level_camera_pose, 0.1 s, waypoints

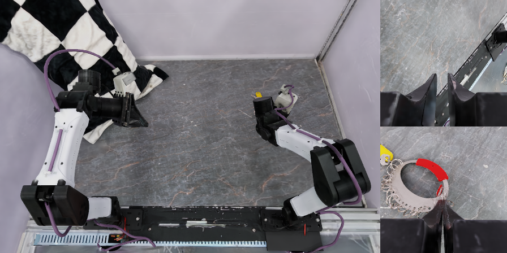R 309 875 526, 53 50 68, 79 -2 -61, 1. L -168 707 417, 77 58 28, 63 -58 -52, 13. Camera 963, -3 87 49, 100 3 0
R577719381553550568579498439001 L458677354577558528563442448013

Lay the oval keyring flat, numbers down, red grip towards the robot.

R567718382554550568579499438000 L458677355577558528563442448012
